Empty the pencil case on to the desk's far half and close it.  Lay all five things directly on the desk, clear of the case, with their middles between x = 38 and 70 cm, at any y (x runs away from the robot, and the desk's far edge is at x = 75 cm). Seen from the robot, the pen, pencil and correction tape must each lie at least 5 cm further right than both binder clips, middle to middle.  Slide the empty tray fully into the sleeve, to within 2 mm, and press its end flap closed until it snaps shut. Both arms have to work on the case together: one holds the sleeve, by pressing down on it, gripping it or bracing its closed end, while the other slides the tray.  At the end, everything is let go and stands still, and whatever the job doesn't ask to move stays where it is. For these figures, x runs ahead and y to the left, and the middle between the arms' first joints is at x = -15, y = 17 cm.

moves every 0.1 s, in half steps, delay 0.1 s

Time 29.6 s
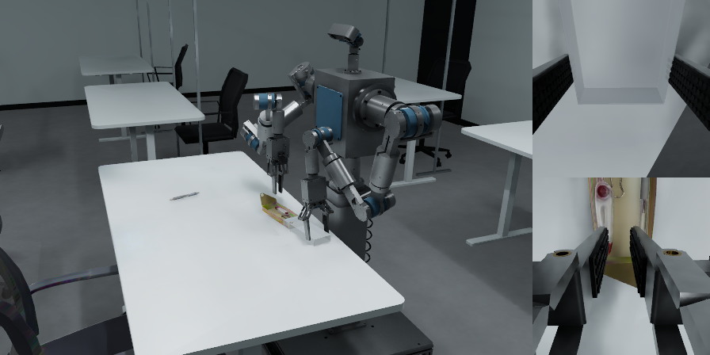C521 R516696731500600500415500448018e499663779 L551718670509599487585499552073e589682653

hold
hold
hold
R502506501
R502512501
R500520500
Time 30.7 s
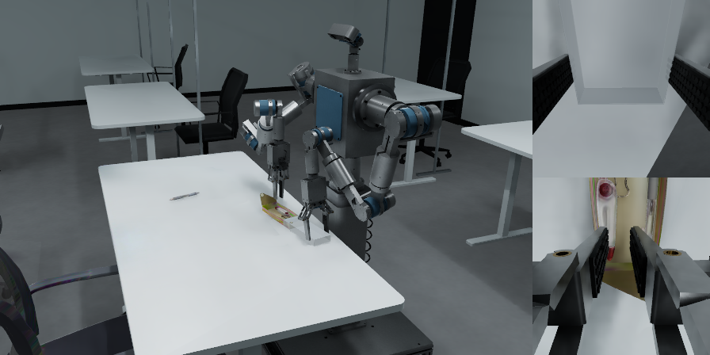C521 R517704731501600501415501447018e498665784 L551718670509599487585499552073e589682653

R501522503
R502526501
R500524500
R500524500e494502517
R501526503e493502519
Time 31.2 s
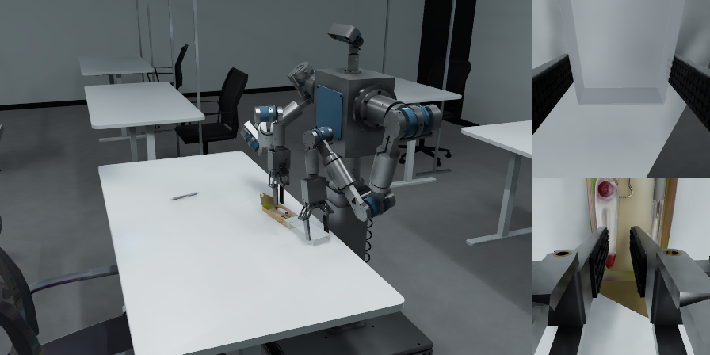C521 R517710731500600501415501447018e498667788 L551718670509599487585499552073e589682653

R501522503
R500518500
R500516500
R500512500
R500510500
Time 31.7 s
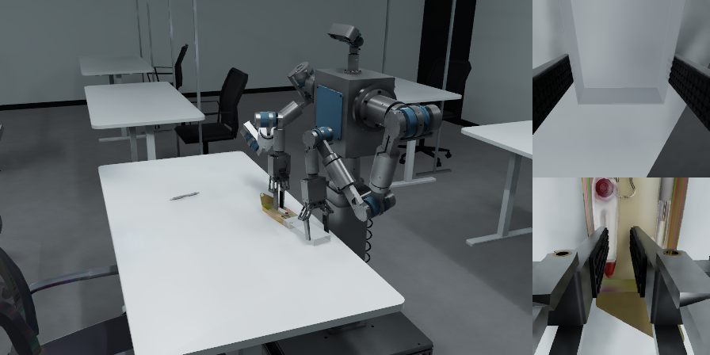C521 R517715731500600501415501447018e498668791 L551718670509599487585499552073e589682653

R500508500
R500506500
hold
hold
R498502499
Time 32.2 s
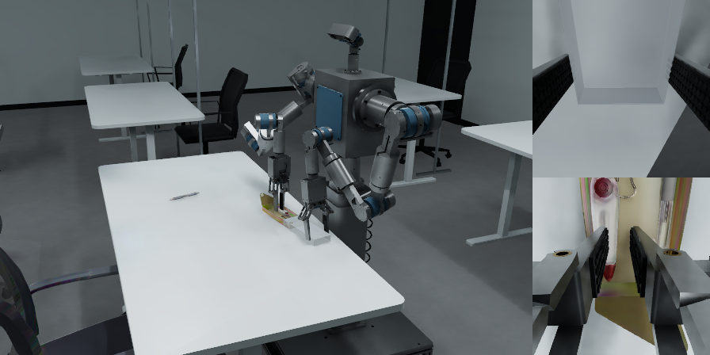C521 R517716731501600501415501447018e498668792 L551718670509599487585499552073e589682653

R494500498
R491500495
R488500491
R485500490
R485500490
R491500495
